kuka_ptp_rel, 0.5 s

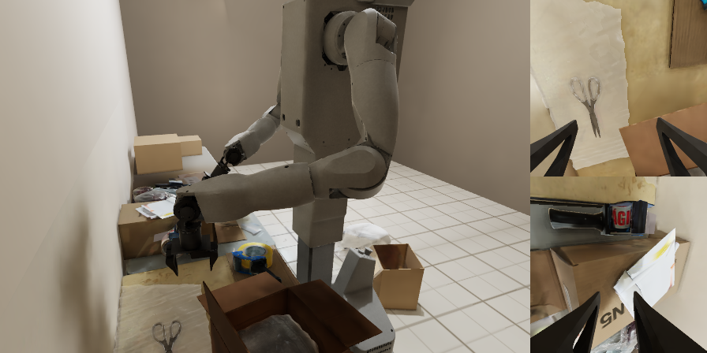R joints 10 -41 34 110 48 -39 33, 430 -195 213, 61 4 -79, 79 -6 61, 39. L joints 24 38 -43 -79 -37 13 76, 548 251 192, -3 -10 -100, -98 17 1, 90. Torso joints -30. Base. Camera 638 1027 745, -34 -87 -34, -93 37 0

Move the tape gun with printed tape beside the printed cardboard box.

R: PTP_REL {A1 -13.11, A2 5.67, A3 2.11, A4 -7.33, A5 -2.48, A6 1.81, A7 22.47}
R: GRIP(40.1)
L: GRIP(89.7)
